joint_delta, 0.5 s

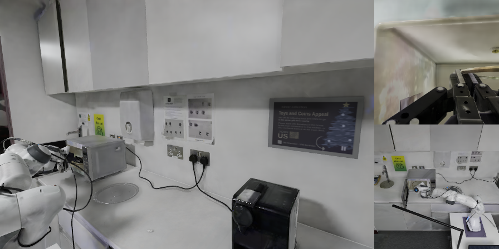R joints 86 68 -43 -49 -26 122 92, 711 -502 94, -12 -88 -46, 99 -13 -1, 6. Camera -759 83 554, 63 -77 -13, -78 -63 -1

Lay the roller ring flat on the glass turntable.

R716366466234457491610494
